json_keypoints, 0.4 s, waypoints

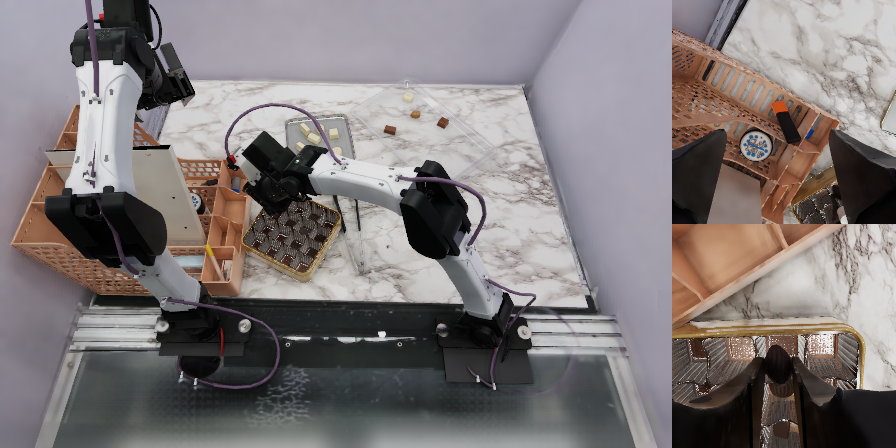R 271 175 78, 26 52 -81, 89 -45 0, 21. L 373 377 293, 55 33 -77, 52 -86 0, 86. Camera -189 15 839, 48 1 -88, 2 -100 0
{"right": {"points": [239.5, 111.8, 174.9, 252.7, 183.8, 77.7, 289.0, 165.4, 77.5]}, "left": {"points": [306.7, 336.6, 384.6, 399.9, 331.4, 292.4, 345.2, 422.0, 292.8]}}

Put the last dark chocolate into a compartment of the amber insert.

{"right": {"points": [243.2, 112.1, 167.0, 266.0, 179.2, 69.6, 283.8, 170.1, 69.6]}, "left": {"points": [306.1, 337.4, 385.0, 399.1, 330.9, 292.9, 345.4, 422.1, 293.0]}}
